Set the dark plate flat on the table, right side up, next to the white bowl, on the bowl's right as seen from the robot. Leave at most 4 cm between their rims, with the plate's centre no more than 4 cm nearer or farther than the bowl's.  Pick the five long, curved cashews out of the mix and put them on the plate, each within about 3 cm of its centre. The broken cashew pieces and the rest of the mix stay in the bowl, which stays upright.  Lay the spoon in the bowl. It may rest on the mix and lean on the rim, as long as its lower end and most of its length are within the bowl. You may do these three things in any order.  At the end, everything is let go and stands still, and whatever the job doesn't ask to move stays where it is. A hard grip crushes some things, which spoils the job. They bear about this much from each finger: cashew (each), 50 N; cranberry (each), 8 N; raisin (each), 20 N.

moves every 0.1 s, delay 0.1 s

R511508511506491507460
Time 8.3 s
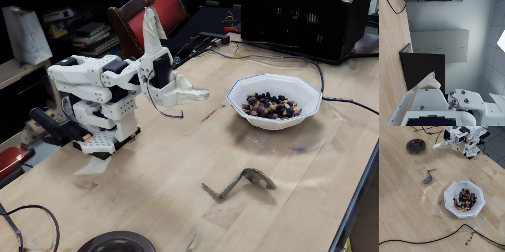C535 R502566364580489442511599496116

R523516523512483513460
R529518531513479516460
R530518533513479517460
R531521533511480520460
R530523533509482522460
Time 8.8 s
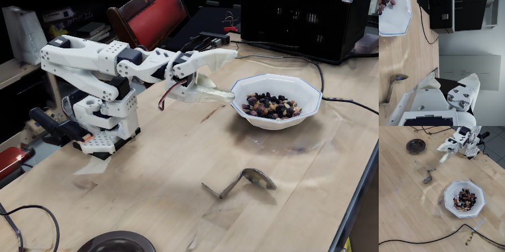C535 R514576376592523468480597514053

R530521534505482522469
R530521534501482523482
R529520533499483523493
R529519533497484522500
R530519533496483521500
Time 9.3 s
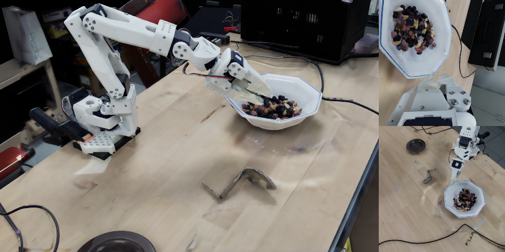C535 R530590394574567499433574506015

R529519533494483521500
R527519532494484519500
R526520530494485517500
R518517521496489511500
R513514515497492507500
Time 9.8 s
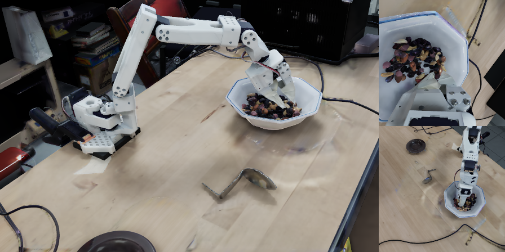C535 R541601406547588506414548484015

R506507509499495502500
R503499504
R500498503
R501498503
R501498503
